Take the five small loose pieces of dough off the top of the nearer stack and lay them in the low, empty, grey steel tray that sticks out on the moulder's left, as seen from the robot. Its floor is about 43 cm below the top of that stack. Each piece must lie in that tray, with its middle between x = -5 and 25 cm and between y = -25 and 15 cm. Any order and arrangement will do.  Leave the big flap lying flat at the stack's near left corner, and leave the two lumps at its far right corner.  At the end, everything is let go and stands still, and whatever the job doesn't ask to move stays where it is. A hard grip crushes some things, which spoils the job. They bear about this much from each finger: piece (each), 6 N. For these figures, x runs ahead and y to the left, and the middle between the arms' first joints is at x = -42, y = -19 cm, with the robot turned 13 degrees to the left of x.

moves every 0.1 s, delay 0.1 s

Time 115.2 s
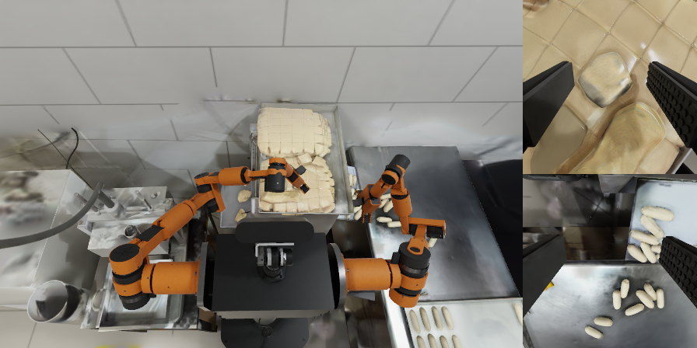C561 R598789367498600504497496600072e641767344 L536761388533590526562500422060e446731371

L500509499499500500494
L500506500500500500495
L500503500
L500501500500500500494
L500500500500500500494
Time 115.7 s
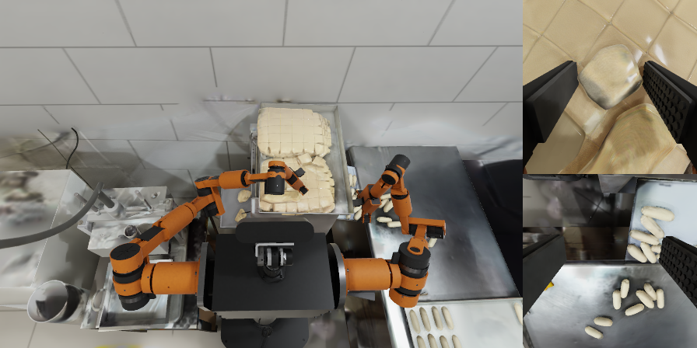C561 R598789367498600504497496600072e641767344 L536766388533590526562500422053e446735369

hold
hold
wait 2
L500494500
L500488500
L500483500
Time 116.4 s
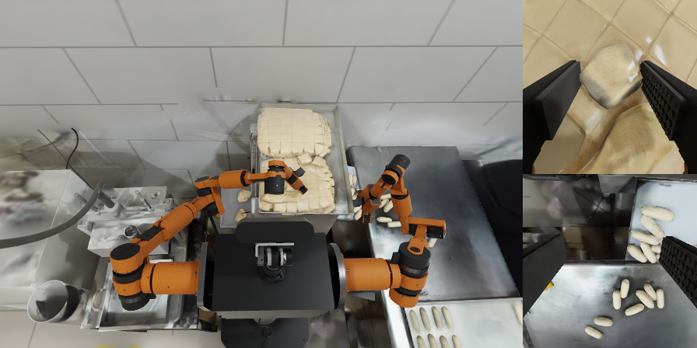C561 R598789367498600504497496600072e641767344 L536765388533591526562500422049e446734370

L500478500
L500480500
L500484500
L500491500
L500497501
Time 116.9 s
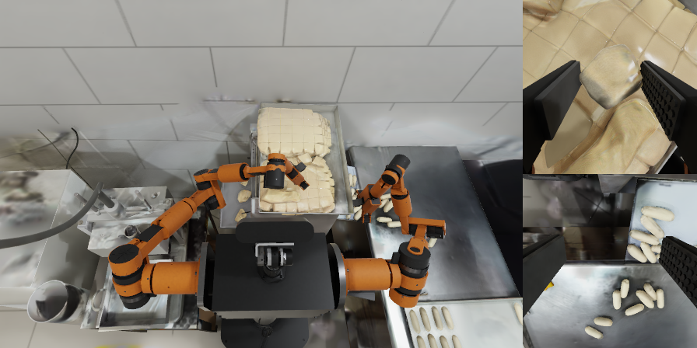C561 R598789367498600504497496600072e641767344 L536756388534590526562500421049e446727372

hold
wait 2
L498497505e499500500
L491490518502499499500e498503500
L480481535504497498500e496508500
L467478548504496499500e494511499
